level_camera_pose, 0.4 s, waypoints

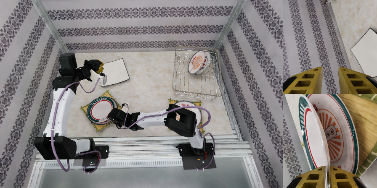R -196 887 354, -65 62 44, 52 78 -34, 3. L -213 625 521, 57 43 70, -26 90 -34, 18. Camera 952, -1 87 49, 100 1 0
R451722338435562544552578466003 L447656380557543570474590466018

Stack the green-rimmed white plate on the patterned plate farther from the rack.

R451722338435562544552578465000 L447656380557543570474590466019
